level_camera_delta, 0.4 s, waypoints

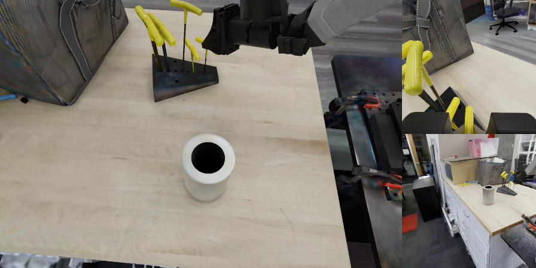R 19 454 496, -73 37 57, 67 25 70, 10. Camera 574, 1 89 46, 100 -1 0

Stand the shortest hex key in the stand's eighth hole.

R495509497503499499490
